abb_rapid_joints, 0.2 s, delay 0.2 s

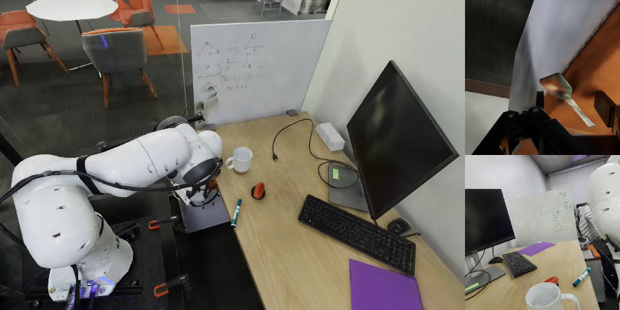R joints 21 89 22 -86 -146 147 136, 404 415 -210, 49 22 -84, -40 92 0, 60. Camera 230 -324 892, 27 62 -74, 95 -31 8
MoveAbsJ [21.3,88.5,22.2,-86.0,-146.1,146.9,135.8], vmax, fine, tool0;
g_MoveTo 59.7;

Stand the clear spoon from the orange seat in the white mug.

MoveAbsJ [21.8,87.6,21.2,-86.8,-148.0,150.1,134.2], vmax, fine, tool0;
g_MoveTo 39.3;
